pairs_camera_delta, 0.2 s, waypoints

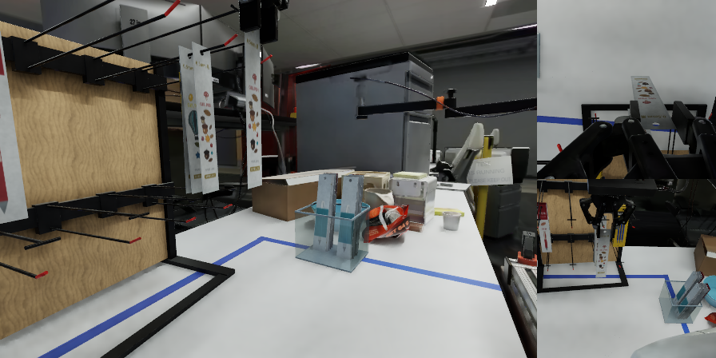R -10 -168 294, 2 99 13, -47 12 -88, 33. Camera 267, -2 -99 -13

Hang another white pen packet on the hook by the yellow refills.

position x=-16 y=-2 z=+10 rotation rx=+0.5 ry=-0.1 rz=-0.1 grip=-32
